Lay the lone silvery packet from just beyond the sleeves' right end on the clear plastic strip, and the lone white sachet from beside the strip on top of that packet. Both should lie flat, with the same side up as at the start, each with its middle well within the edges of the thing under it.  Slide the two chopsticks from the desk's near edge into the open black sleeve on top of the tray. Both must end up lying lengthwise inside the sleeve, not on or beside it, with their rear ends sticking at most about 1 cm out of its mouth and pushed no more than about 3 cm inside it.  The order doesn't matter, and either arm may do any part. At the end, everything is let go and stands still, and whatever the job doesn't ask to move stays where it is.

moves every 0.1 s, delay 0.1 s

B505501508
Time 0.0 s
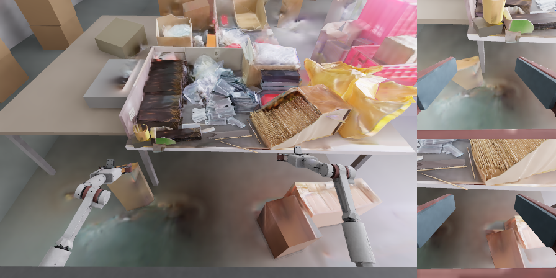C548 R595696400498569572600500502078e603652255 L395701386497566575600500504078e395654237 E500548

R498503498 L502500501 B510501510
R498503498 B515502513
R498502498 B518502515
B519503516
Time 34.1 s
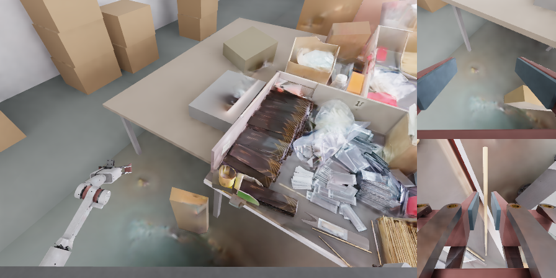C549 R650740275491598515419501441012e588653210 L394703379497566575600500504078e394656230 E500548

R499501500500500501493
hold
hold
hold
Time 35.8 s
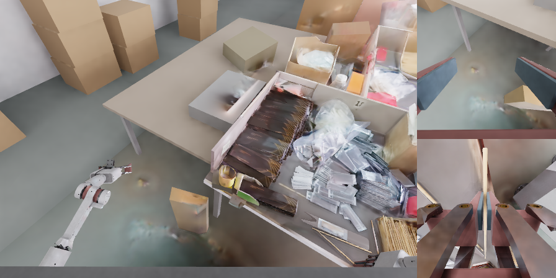C549 R648736287485598513429499430004e594654219 L394703379497566575600500504078e394656230 E500548

R509499585501473499497e545495567
R514494567500478498497e540491557
R512493540500487499497e526492536
R506496516500495500497e510496515
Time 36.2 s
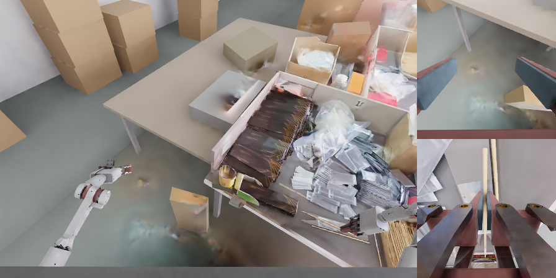C549 R651736319482598509458501409004e610653242 L394703379497566575600500504078e394656230 E500548

R501499503
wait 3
R499500501
R497501502
R496501503
R497501503
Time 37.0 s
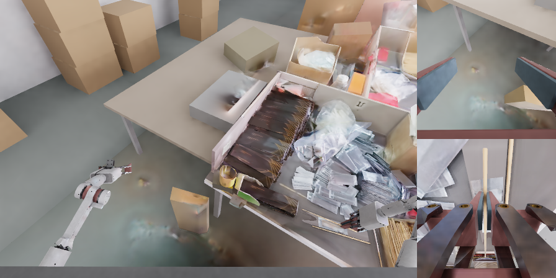C549 R651736321482598508460500408004e612652246 L394703379497566575600500504078e394656230 E500548

R496501503
R496501502
R497501501
hold
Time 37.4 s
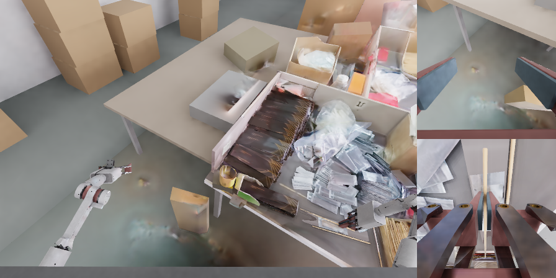C549 R650736321482598508461500408004e611652246 L394703379497566575600500504078e394656230 E500548

hold
hold
R499499502
R497499503
R496500503
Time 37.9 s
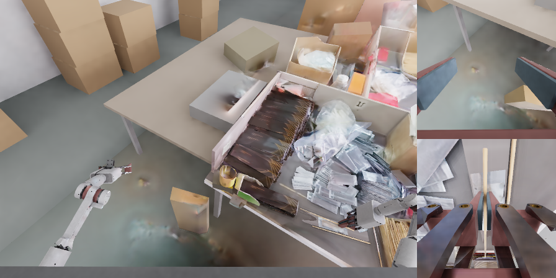C549 R649736322482598508461500408004e611652246 L394703379497566575600500504078e394656230 E500548

R497500503
R496499503
R496500502
R496500502
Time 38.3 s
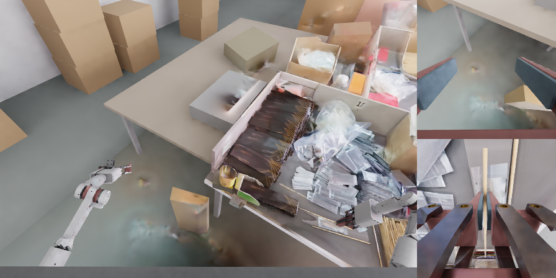C549 R648736323482598508461500408004e610652247 L394703379497566575600500504078e394656230 E500548

R495500502
R497500501
R497500501
R497500502
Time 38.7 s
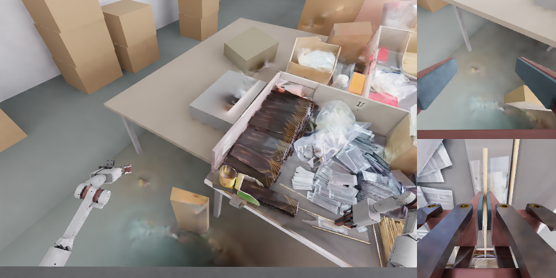C549 R646736324482598508461500408004e609652247 L394703379497566575600500504078e394656230 E500548

R496500502
R495500502
R497500501
hold
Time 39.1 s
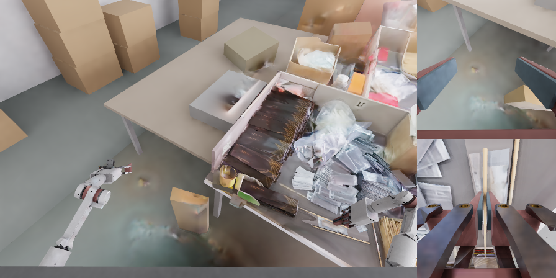C549 R645736324482598508461500408004e608652248 L394703379497566575600500504078e394656230 E500548

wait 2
R494499502
R489498505500500499497
R490498505
R489498505499500499497
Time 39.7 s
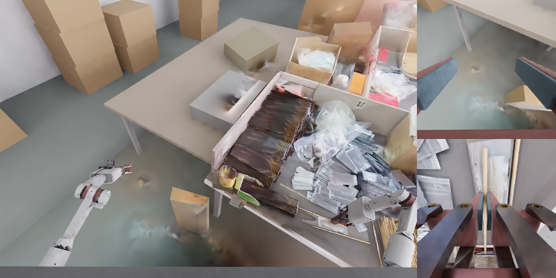C549 R642736326483598508461500408004e606653248 L394703379497566575600500504078e394656230 E500548

R488498505
R488498506500500499497
R488498505
R487498505500500499497
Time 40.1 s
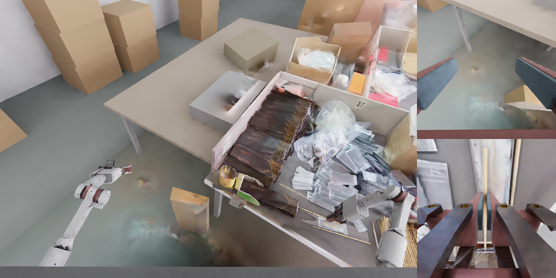C549 R637735328484599507460500408004e603653249 L394703379497566575600500504078e394656230 E500548

R488498506
R487499506500499499497
R487499506
R487499506
